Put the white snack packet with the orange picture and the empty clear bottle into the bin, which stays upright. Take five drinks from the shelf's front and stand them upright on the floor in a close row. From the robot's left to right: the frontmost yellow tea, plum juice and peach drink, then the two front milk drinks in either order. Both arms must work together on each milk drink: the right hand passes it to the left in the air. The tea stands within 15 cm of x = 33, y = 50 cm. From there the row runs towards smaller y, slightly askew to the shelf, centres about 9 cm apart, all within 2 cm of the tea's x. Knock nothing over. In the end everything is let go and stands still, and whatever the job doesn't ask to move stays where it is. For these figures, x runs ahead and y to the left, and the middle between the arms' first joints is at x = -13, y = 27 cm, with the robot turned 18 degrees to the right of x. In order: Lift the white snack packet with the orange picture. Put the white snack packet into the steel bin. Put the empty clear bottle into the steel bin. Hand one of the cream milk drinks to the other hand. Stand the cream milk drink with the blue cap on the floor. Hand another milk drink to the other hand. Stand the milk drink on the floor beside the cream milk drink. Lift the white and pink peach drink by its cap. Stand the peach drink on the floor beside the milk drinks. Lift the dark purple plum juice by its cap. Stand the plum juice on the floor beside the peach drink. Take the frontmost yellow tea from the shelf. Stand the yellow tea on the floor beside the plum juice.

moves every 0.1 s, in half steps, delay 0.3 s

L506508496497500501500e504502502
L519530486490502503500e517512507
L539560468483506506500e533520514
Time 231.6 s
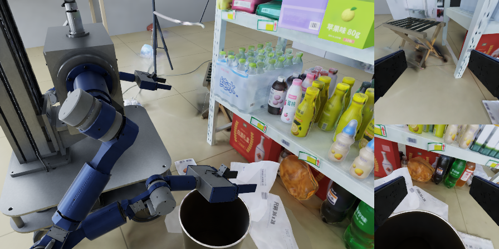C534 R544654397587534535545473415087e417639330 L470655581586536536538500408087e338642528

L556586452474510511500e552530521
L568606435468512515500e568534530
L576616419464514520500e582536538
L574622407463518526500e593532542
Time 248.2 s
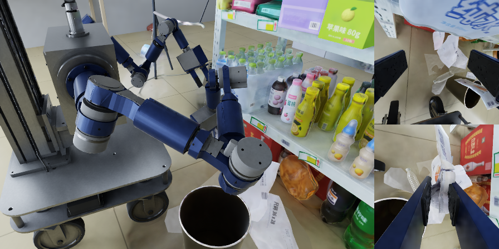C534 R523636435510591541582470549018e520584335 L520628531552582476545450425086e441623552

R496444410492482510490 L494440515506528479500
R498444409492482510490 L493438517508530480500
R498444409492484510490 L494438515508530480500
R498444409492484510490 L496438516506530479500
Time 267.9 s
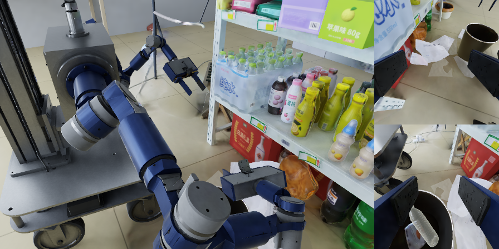C534 R534647402479552583596496527054e495581303 L506640517556554437428495431086e408642568

L489512489e484506496
hold
hold
hold
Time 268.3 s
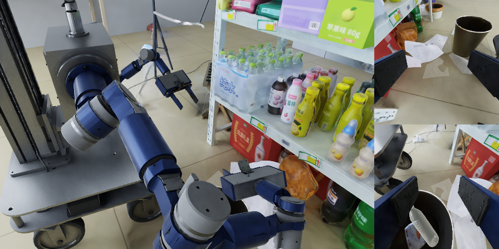C534 R534647402479552583596496527054e495581303 L500647510555551434423499436086e397647565

hold
R499502502e500500500
R500506506e501504503
R503510514496500498500e506512507
R504514521492500499500e509518510
R507516526492498499500e514524514
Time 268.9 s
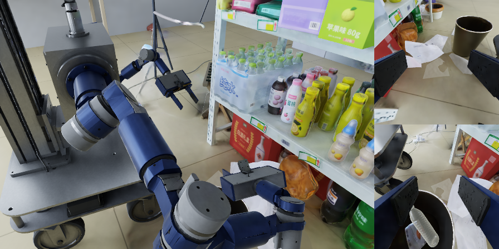C534 R534648403479552583596496527054e495582303 L500647510555551434423500436086e397647565

R512520533491500496500e516530519
R519522538489502495500e517534522
R526522543489504495500e519540527
R534520548489508491500e518544529
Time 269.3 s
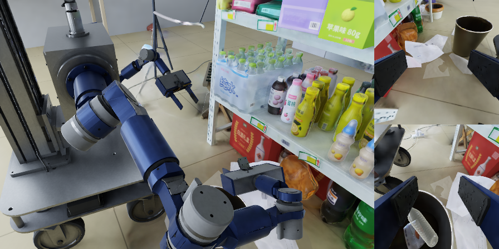C534 R536651408480558579596496527054e497587306 L500647510555551434423500436086e397647565

R544516550489512489500e517544533
R554510554491514490500e519546538
R564502554494520489500e519546542
R572494557496524488500e515548543
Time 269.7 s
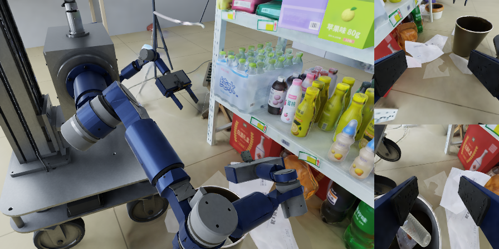C534 R543655418488565575597494521054e501596312 L500647510555551434423500436086e397647565

R583486557499528487500e515550549
R589476551501532487500e512548550
R594466545505536487500e509546551
R599458538507540488500e507544552
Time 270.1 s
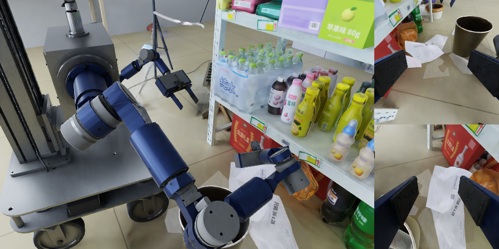C534 R559654429507568573599486504054e505606321 L500647510555551434423500436086e397647565

R602448531511542489500e505544556
R603442518515544489500e502540553
R598438508519546490500e500538552
R594438497521546491500e498536553
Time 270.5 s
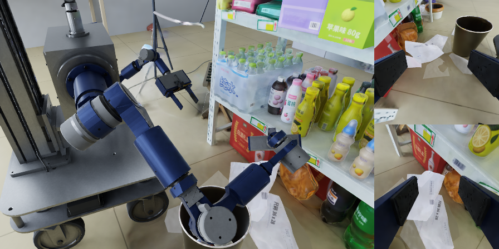C534 R581645437535563570594478473054e507615332 L500647510555551434423500436086e397647565

R588442484520544493500e498532553
R580444474521542496500e497526550
R571448468523540496500e496524546
R563452463521538496500e495522545
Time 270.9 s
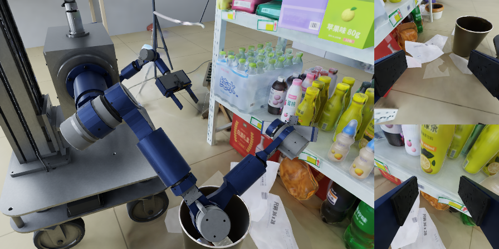C534 R602632436561550561577480439054e507623344 L500647510555551434423500436086e397647565

R553460461520534498500e494518541
R544466462518528499500e495514535
R536474465516524498500e495512528
R525482471513520499500e495510522
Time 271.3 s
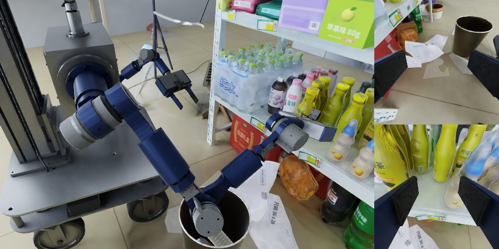C534 R616622428578539548555491417055e506627353 L500647510555551434423500436086e397647565

R517488479509514499500e497506518
R510492487504508500500e500502511
R503498497e500500504
hold
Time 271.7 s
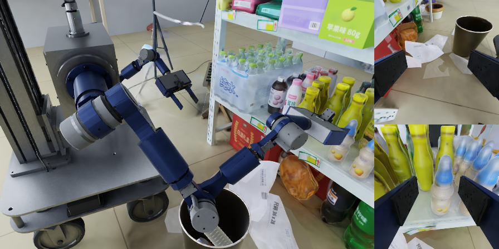C534 R622617421585535539542499409055e505629358 L500647510555551434423500436086e397647565

hold
hold
hold
R507504503
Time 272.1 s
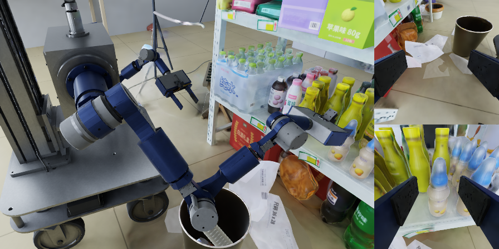C534 R623617421586534538541500409055e505630359 L500647510555551434423500436086e397647565

R517508507
R520508508
R520508508
R520508508
R520508508
R520508510
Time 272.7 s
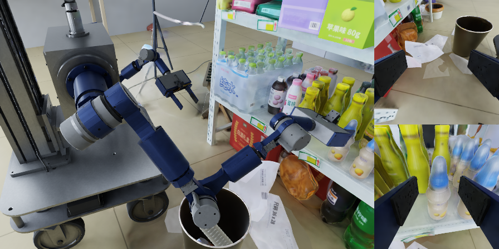C534 R626619422586535538541500409055e506629360 L500647510555551434423500436086e397647565

R520508510
R520508508
R520506508
R516504509
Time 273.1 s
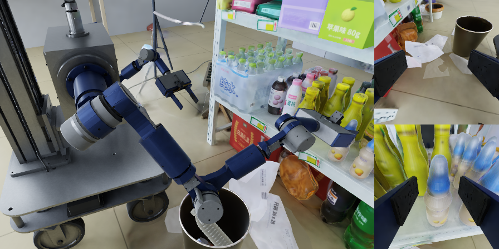C534 R631621424586535538541500409055e508627363 L500647510555551434423500436086e397647565

R512504507
R507504503500500500460
R502500501500500500460
R499498502500500500462
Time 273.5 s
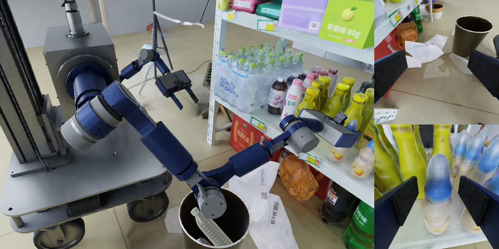C534 R634623425586535538541500409055e509626365 L500647510555551434423500436086e397647565

R499500502500500500463
R500500500500500500463
R500494500
R499488502
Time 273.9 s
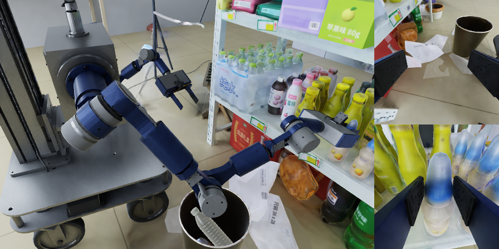C534 R635623425586535538541500409038e509625365 L500647510555551434423500436086e397647565

R491484494
R485482490
R466474482
R453464472
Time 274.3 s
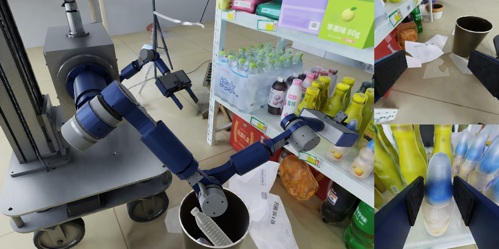C534 R633621426585535539541500409037e509625364 L500647510555551434423500436086e397647565

R437452464
R423444456
R419444456
R418442458
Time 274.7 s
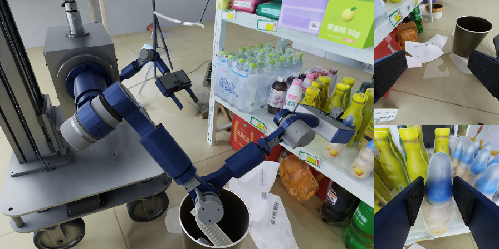C534 R624614420585535539541501409037e507627359 L500647510555551434423500436086e397647565

R452466474
R492494493
hold
hold
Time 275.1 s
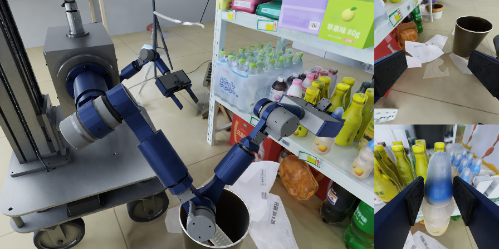C534 R609602412586535538541500409037e505628351 L500647510555551434423500436086e397647565

hold
R486518529497492501490e493508506
R448566602493474506490e481526527
R388616690489450511490e461546553
R321638749488430513490e443556572
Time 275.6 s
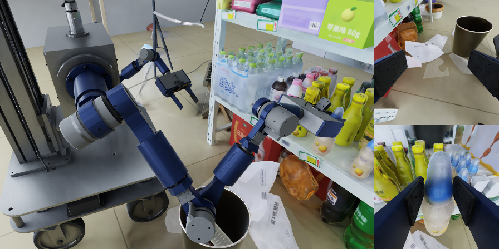C534 R608604414585535540543499410037e503630352 L500647510555551434423500436086e397647565

R378580658496456509490e463534548
R343564663500452506490e455532553
R245568729502424501490e428544577
R318538651506450507490e452528550
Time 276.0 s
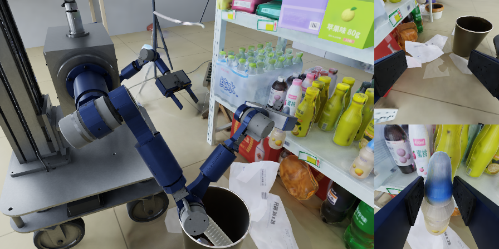C534 R580627454561545566573500432037e495638362 L500647510555551434423500436086e397647565

R318508625510454502490e452520550
R259490646515440495490e434522562
R255470631519444501490e435518560
R356470569512468496490e462508536
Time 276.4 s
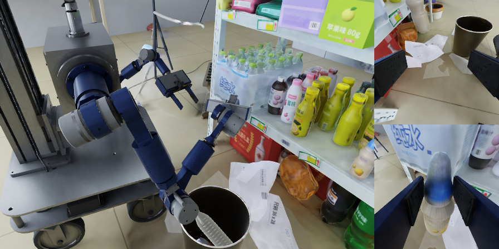C534 R540636489530543585595498468037e484644374 L500647510555551434423500436086e397647565

R447488524504488500490e486502514
R491498505
hold
hold
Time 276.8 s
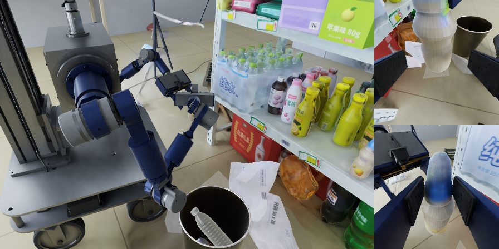C534 R505632507504535594600500495037e476647381 L500647510555551434423500436086e397647565

hold
L505504493500500500488
L510508487500500500488
L512510486500500500495
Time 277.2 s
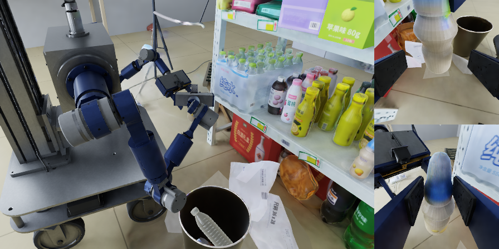C534 R505632507504535594600500495037e475647382 L500647510555551434423500436086e397647564

L512510486
L512510486
L513512484
L513512484
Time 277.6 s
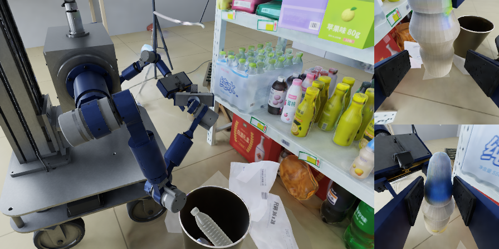C534 R505632507504535594600500495037e475647382 L502650508555551434423500436076e398647563

L512510486
L511508489
L508506490
L505502493500500500460
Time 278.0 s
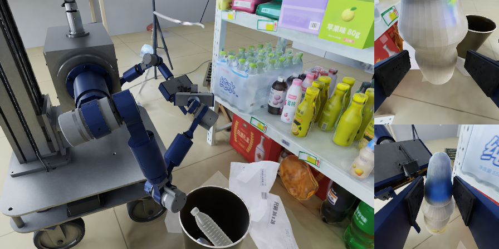C534 R505632507504535594600500495037e475647382 L505652504555551434423499436076e400648560

L501500498500500500460
L500500500500500500460
L500500500500500500460
L500500500500500500460
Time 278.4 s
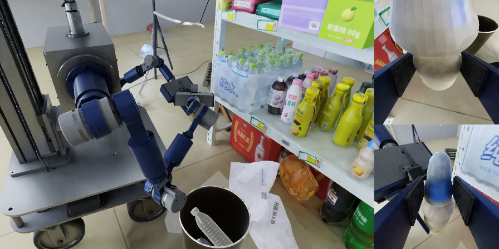C534 R505632507504535594600500495037e475647382 L506653503555551434423500436056e401648559

R500500500500500500525
R500500500500500500525
R500500500500500500517
hold
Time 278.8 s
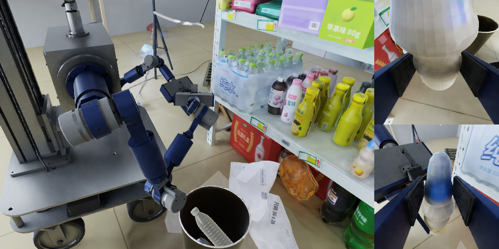C534 R505632507504535594600500495044e475647382 L506653503555551434423500436056e401648559

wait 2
R500494489 L496492509
R499486480 L491486518
R502474462 L482474534
R504466448 L474466548
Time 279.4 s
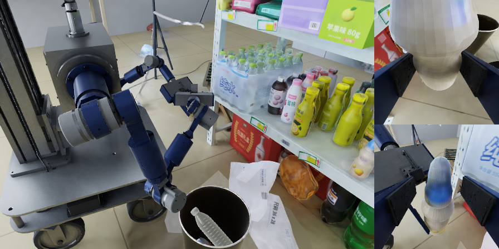C534 R505630506504534594600500495061e476647381 L505653503554552434423499436056e400648560

R521454437500516500495 L468454567500484500490
R538444429500532500495 L461446579500468500490
R524464458501522498500 L477472547501480498490
R506492490499506497500 L493494512
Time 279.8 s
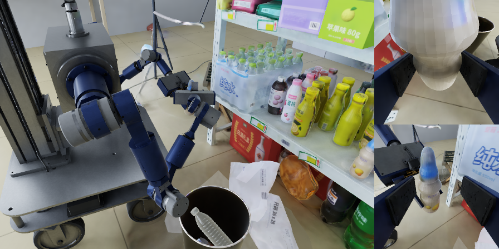C534 R507622496509534594600501491059e478647378 L500645514558551437427499432056e397647565

hold
hold
hold
hold
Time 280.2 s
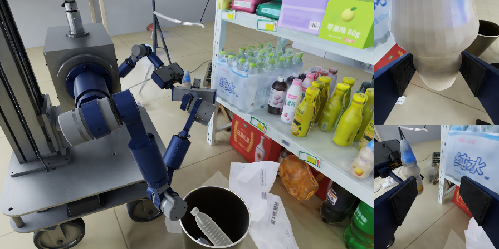C534 R510618490518534592598500481057e477647376 L497641520564551443433500426056e393648566

L503504499e501500498
L511516494498502499490e500502494
L523532492496504498490e500504489
L531546489496506498490e502506486
L538558487494506498490e501506481
L542574487493504497490e499508476
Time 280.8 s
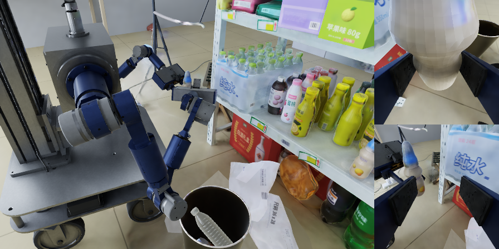C534 R510618490518534592598500481057e478647376 L500644519563550441432500427056e393648564

L545586490491500496490e496510472
L542600493491498496490e497508471
L538612496493496497490e497508471
L532624500494492498490e499508470
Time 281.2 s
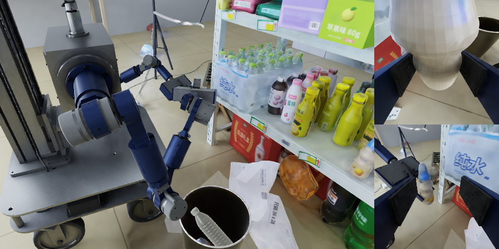C534 R510618490518534592598500481057e478647376 L509660517562546437429499429056e393649560

L522630505496488498490e496508468
L510636506499486502490e498506469
L500640506500484504490e499506471
L486638507504484506490e498504473
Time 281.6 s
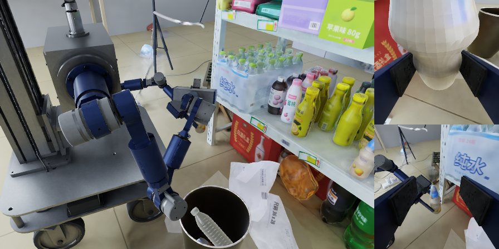C534 R510618490518534592598500481057e478647376 L515686517567541438433499426056e393651553

L476628505506486507490e497504475
L471616503507488509490e498504478
L469596502507490509490e499502480
L474570500506492507490e499502487
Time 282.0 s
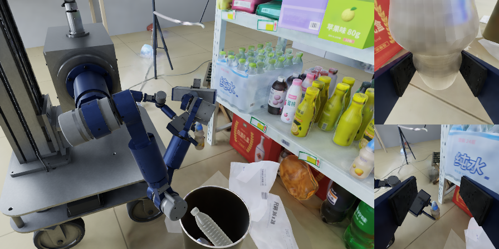C534 R510618490518534592598500481057e478647376 L513716518572545448441499419056e392652548

L483540500502496505490e499500493
L494512500e502500496
hold
hold
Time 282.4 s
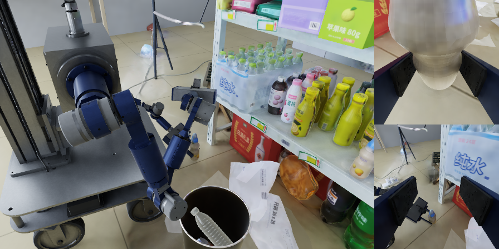C534 R510618490518534592598500481057e478647376 L507731519572551454446500416056e391653545

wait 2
L503508497
L506516496
L507518494
L507518492
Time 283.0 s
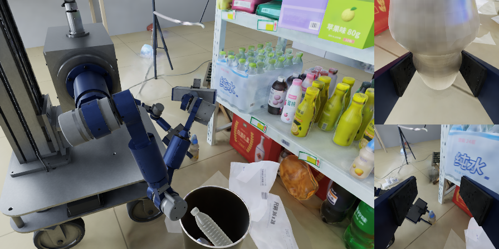C534 R510618490518534592598500481057e478647376 L507732518572551453446500416056e393653544

Re499500497 L504510495e514496503
L506508496
L507514494
Re498500499 L504510495e516496504
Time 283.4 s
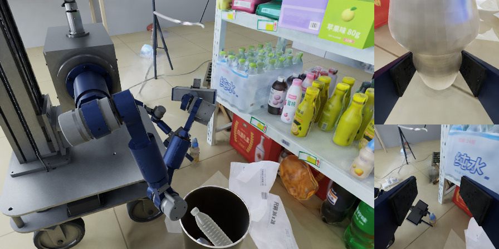C534 R510618490518534592598500481057e478647376 L509735517572551454446500416056e397652544

L503506497
Re499500497 L503504499e508498507
L503506499
L501504498500500500532
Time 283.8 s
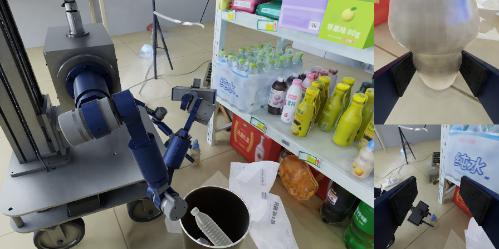C534 R510618490518534592598500481057e478647376 L509738516573551454446500416056e399651544

L501500498500500500532
L500502500500500500520
hold
hold
